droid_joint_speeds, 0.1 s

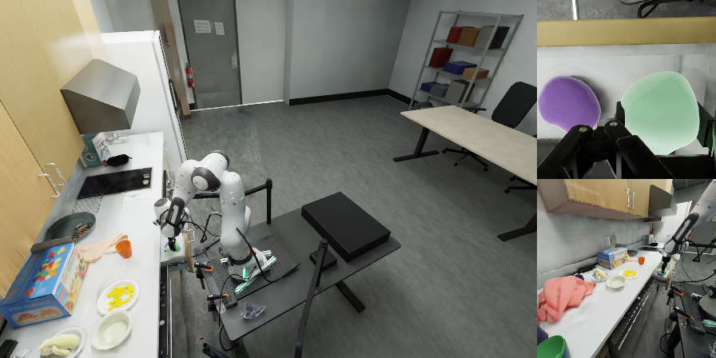R joints -40 2 -5 -155 -4 159 -28, 291 -292 167, 0 -3 -100, 23 97 -3, 57. Camera 318 881 1377, -40 -71 -58, -87 49 0

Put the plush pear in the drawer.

[-0.09, 0.37, 0.06, 0.09, 0.03, 0.28, -0.05, 0.80]
